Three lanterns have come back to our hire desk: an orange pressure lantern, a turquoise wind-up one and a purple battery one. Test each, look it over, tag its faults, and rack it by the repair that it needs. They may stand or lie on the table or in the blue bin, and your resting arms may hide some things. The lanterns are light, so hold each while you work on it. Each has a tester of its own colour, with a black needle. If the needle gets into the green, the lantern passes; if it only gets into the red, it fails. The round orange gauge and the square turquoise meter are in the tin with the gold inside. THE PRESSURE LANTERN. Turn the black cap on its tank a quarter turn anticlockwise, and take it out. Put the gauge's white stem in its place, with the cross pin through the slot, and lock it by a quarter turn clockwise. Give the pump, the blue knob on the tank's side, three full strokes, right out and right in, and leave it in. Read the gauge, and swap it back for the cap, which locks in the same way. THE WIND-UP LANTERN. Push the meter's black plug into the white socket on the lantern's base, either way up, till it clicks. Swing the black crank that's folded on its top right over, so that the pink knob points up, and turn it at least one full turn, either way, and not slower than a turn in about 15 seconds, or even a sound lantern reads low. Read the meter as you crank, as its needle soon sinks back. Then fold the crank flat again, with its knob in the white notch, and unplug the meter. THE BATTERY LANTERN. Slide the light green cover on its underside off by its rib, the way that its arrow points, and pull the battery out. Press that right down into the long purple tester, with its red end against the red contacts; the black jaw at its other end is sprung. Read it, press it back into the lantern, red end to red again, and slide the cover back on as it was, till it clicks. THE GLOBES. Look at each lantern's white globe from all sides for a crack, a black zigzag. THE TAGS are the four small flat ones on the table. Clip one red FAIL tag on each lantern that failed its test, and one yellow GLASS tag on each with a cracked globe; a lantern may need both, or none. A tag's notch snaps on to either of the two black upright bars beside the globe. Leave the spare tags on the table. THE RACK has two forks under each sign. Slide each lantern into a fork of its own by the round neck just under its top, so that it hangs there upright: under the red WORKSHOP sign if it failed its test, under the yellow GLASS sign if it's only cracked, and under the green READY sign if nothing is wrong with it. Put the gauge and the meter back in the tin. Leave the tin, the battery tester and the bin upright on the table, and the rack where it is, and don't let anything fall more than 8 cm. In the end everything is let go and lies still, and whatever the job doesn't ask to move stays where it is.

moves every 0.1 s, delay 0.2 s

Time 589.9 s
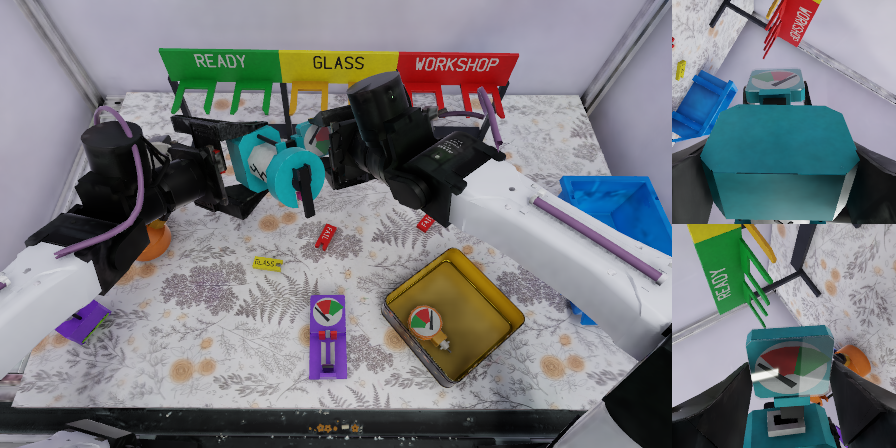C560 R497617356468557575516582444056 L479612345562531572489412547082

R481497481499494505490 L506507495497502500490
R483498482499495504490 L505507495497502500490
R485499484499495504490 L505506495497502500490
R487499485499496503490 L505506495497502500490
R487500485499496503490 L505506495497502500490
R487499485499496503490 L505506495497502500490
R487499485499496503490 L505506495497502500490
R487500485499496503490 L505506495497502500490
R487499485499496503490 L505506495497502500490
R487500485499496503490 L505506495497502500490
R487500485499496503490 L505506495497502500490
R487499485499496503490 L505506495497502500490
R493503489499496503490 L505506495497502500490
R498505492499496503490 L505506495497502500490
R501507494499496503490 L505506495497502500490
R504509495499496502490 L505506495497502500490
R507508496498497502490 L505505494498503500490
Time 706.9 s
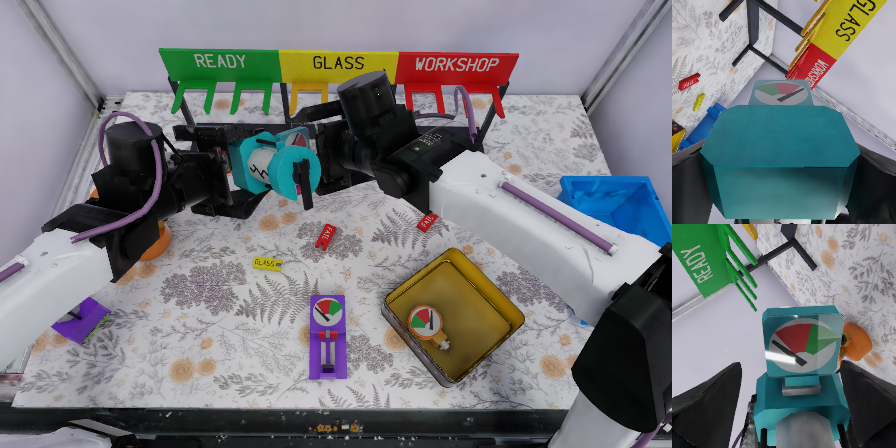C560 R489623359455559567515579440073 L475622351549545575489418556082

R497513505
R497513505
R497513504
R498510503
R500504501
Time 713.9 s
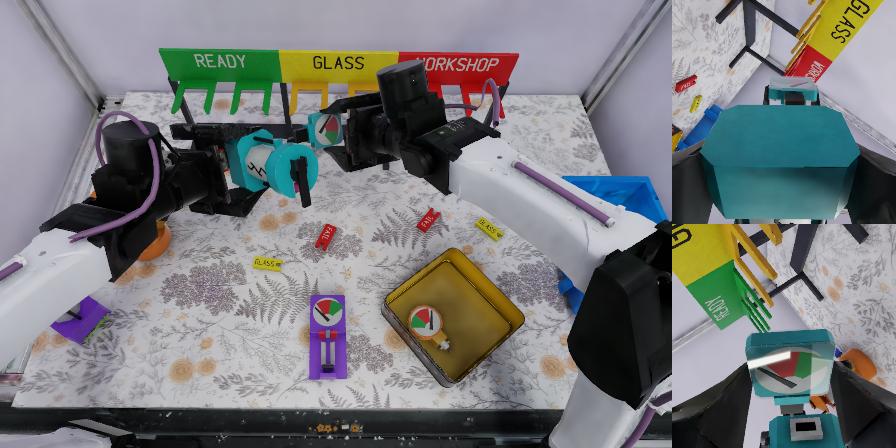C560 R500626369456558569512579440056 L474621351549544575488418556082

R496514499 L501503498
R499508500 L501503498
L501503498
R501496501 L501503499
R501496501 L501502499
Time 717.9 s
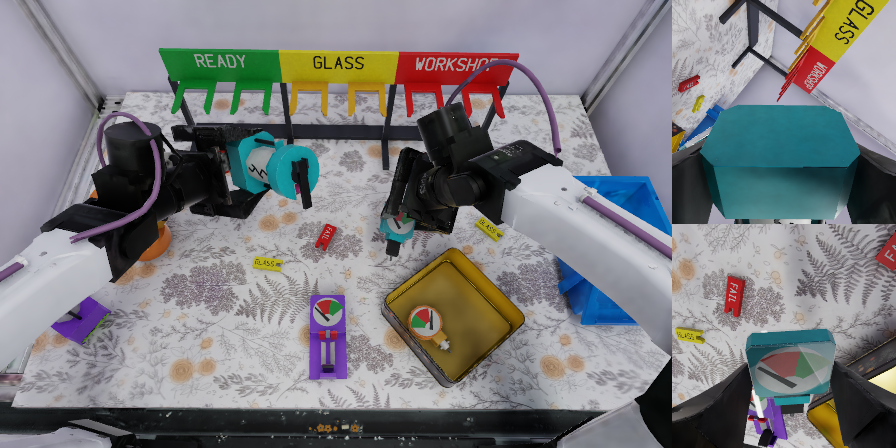C560 R531646337478586545595529490056 L474622351549545575489418556082

R538517466493479478490
R538517466493479478490
R537516467492479479490
R535515469492480481490
R530513473493483484490
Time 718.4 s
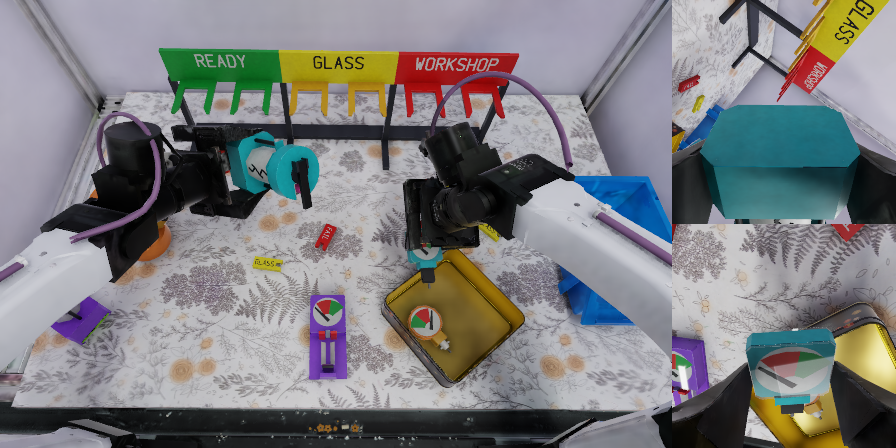C560 R539650328485591538599511513056 L474622351549545575489418556082

R526514477493487487490
R523514481494491489490
R520514484494494491490
R518514485494495492490
R516512487495496492490
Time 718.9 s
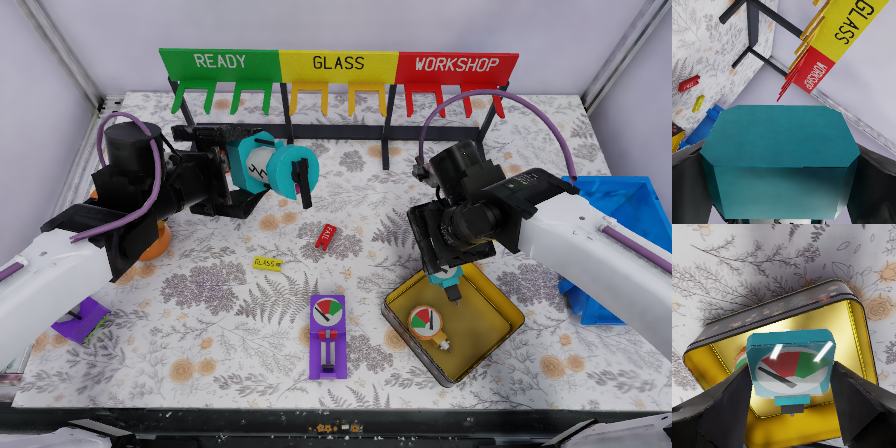C560 R546654322490594532595500531056 L474622351549545575489418556082

R515511488496497493490
R515511489496497493490
R513509490497498494490
R511506492497498495490
R510504494498500496490
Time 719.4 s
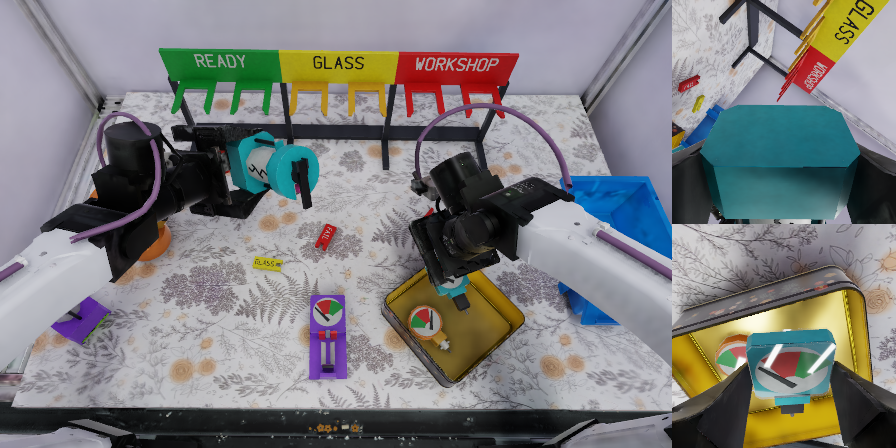C560 R548657319493595529593496536056 L474622351549545575489418556082

R509503494498500496490
R509503494498501496490
R509503493497501496490
R508503493497501497490
R507503494497501497490
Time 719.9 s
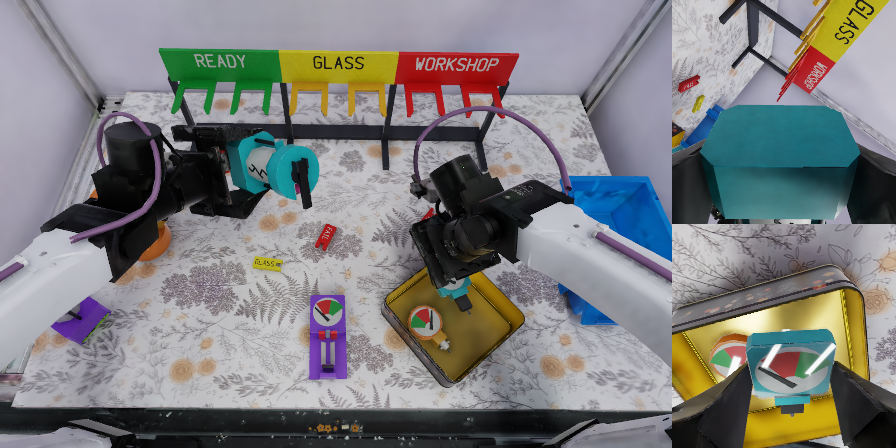C560 R549658319493595529592495538056 L474622351549545575489418556082

R506502494497501498490
R504501496
R502501498
hold
hold
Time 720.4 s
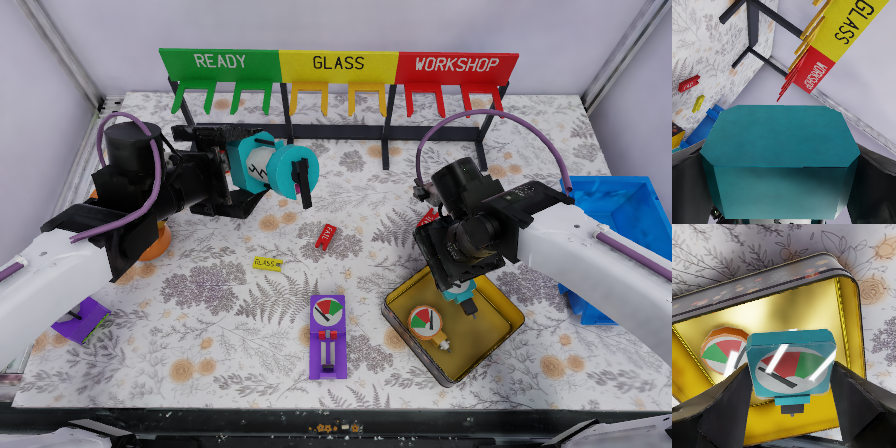C560 R551658318496596527593493537056 L474622351549545575489418556082

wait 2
R499503502497500499490
R500507503494500497490
R501506504491501496490
R500505507489501495490
R500506507492501497490
R499508504495500498490
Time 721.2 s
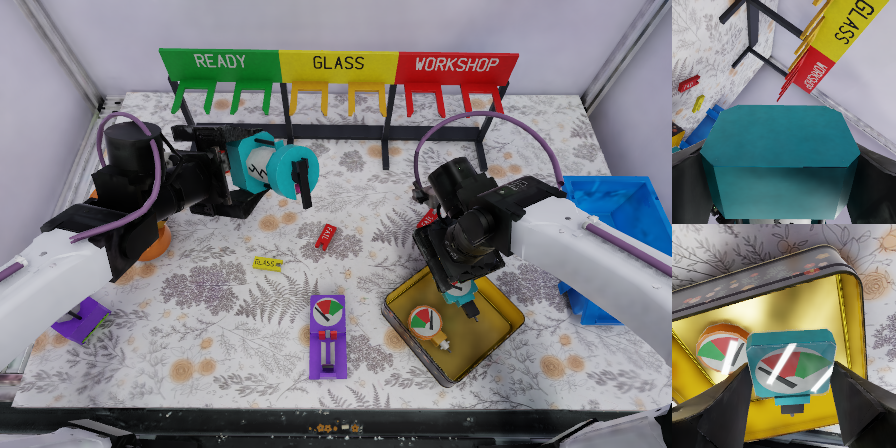C560 R552660317499598521593493537056 L474622351549545575489418556082

R500516501497500499490
R499521501
R499527501
R499529501
R498525502
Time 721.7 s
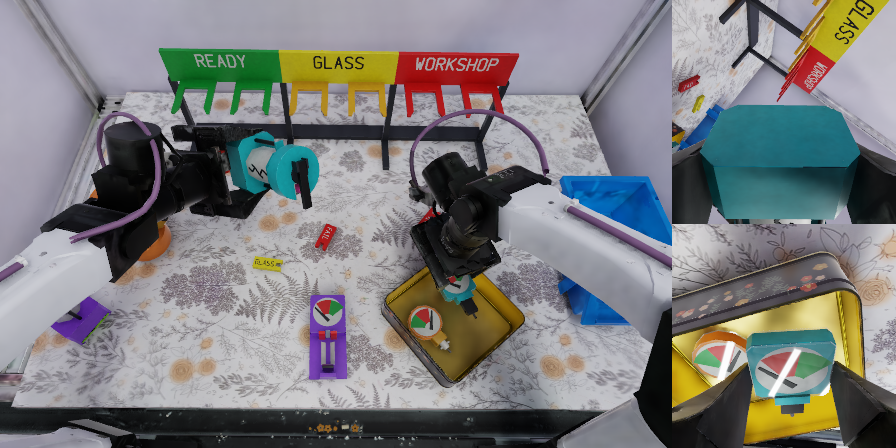C560 R552663318501599516593493537056 L474622351549545575489418556082

R497517504
R497515504
R497515504
R498517502
R499518501
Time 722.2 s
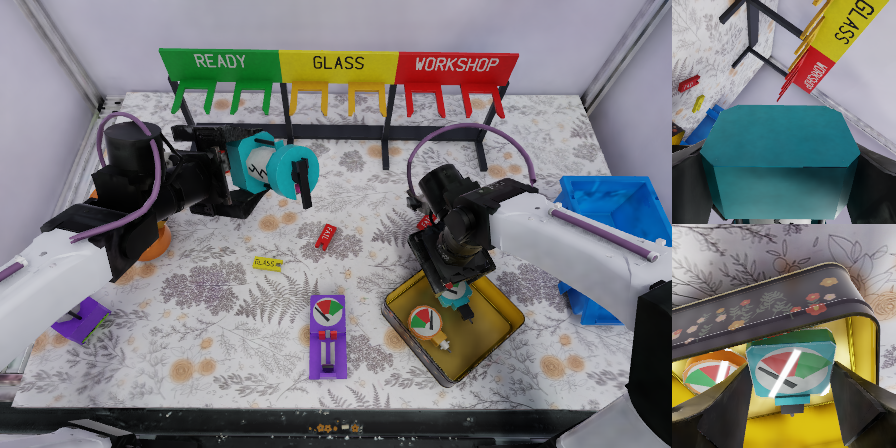C560 R552668318501599516593493537056 L474622351549545575489418556082

R499518500
R498515501
R498512501
R498509501
R499508500
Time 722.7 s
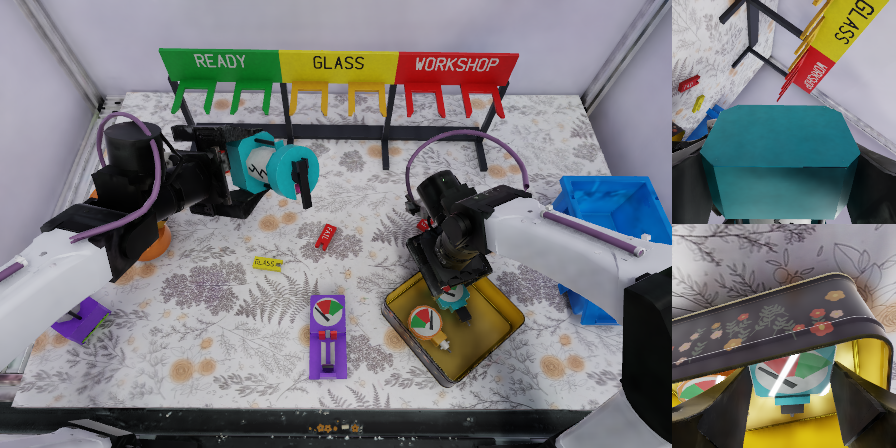C560 R552672318501599516593493537056 L474622351549545575489418556082

R499508500
R499508499
R499507499
R499505499
R499502500
